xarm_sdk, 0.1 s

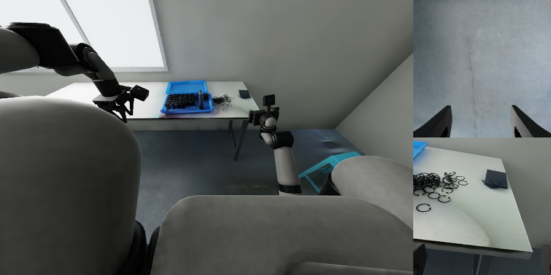R 592 -210 149, 99 -1 -11, 1 -99 16, 89. L 421 358 231, 2 0 -100, -100 3 -2, 45. Base. Camera 64 59 477, 71 1 -71, 0 -100 -1
right.set_servo_cartesian([592.1, -210.3, 148.8, 126.3, -78.8, 53.9])
right.set_gripper_position(840)
left.set_servo_cartesian([420.9, 357.6, 230.8, -179.1, 0.2, -91.5])
left.set_gripper_position(422)
base.move(0.0, 0.0, 0.0)

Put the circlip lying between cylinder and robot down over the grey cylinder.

right.set_servo_cartesian([592.3, -210.3, 148.8, 126.6, -78.7, 53.6])
left.set_gripper_position(434)
base.move(8.2, -5.0, 0.0)
